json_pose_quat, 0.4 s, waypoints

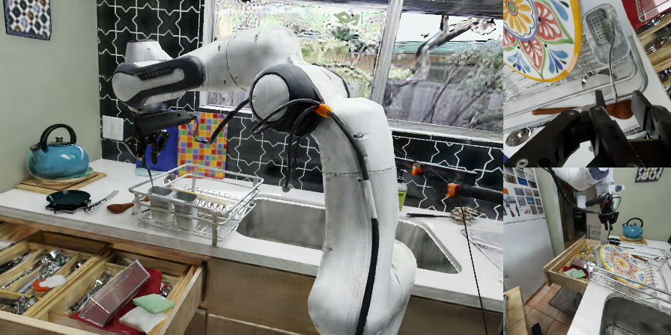R 690 -52 217, 16 -17 -97, 11 98 -16, 33. Camera -105 486 490, 58 -77 -27, -78 -62 10
{"arm": {"position": [0.690, -0.052, 0.217], "rotation": [0.086, 0.048, 0.992, -0.084], "gripper": 0.033}}

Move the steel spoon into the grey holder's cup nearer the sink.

{"arm": {"position": [0.690, -0.059, 0.180], "rotation": [0.088, 0.056, 0.991, -0.084]}}
